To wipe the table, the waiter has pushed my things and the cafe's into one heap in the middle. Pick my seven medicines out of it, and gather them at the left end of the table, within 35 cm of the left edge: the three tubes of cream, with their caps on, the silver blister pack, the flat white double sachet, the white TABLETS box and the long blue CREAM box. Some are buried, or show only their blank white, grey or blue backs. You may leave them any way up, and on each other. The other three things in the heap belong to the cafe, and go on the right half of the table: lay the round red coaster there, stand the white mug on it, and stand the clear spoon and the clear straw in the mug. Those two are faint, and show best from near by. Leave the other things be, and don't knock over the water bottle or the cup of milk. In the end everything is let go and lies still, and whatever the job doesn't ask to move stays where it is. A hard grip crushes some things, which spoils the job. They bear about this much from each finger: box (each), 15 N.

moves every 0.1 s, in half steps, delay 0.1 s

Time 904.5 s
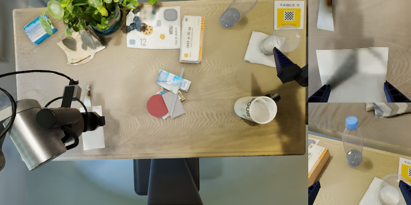C593 R586613283478555580596496529104e615589167 L440652228501600499600499505067e391560195

L435504469504516501490
L437506472504514501490e478460449
L443526474504512502490e485482458
L452544478504510501490
L457546476502508500490
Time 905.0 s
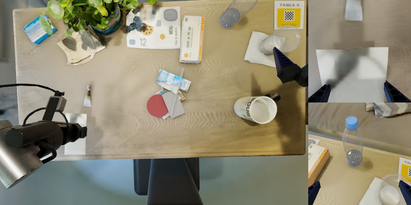C593 R586613283478555580596496529104e615589167 L425656222501600504600500491067e386551184

L472552482
L491554493
L501548496
L496538498
L497524496
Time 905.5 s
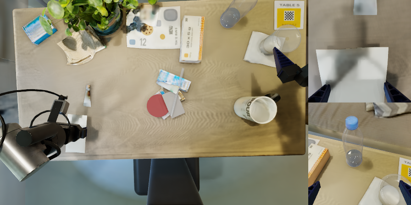C593 R586613283478555580596496529104e615589167 L421668219500600504599500489067e386556182

L499520496
L500522498
L500522498
L498518498
L498514498
